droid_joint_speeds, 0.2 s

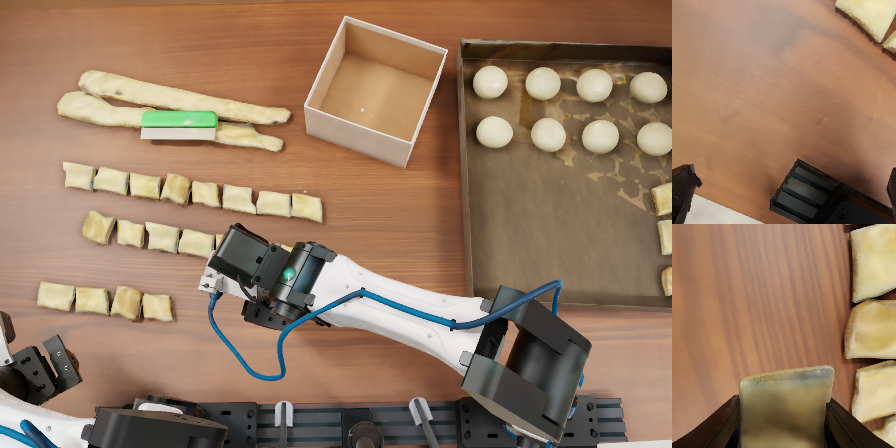R joints 63 109 78 -41 -3 -12, 185 133 84, 8 30 -95, 97 -25 1, 39. L joints 77 66 49 -66 8 46, 67 433 128, 17 8 -98, 50 -87 1, 94. Camera 38 27 919, 29 0 -96, -2 -100 -1

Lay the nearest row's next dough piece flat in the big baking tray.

[-0.18, -0.46, -0.52, 0.07, 0.02, 0.14, 0.60, 0.00, 0.00, 0.00, 0.00, 0.00, 0.00, 0.00]
